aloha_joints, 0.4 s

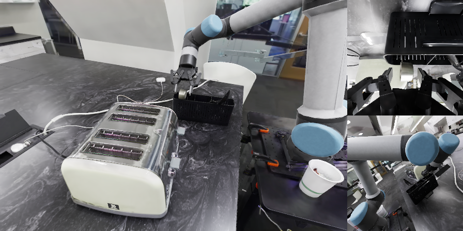R joints -212 -70 97 -79 -52 39, 540 3 141, -8 78 -62, -99 -11 0, 52. Camera 396 632 462, 23 -79 -57, -95 -30 3
[-3.695, -1.222, 1.687, -1.384, -0.905, 0.674, 0.61]

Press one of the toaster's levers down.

[-3.716, -1.238, 1.627, -1.301, -0.923, 0.647, 0.61]
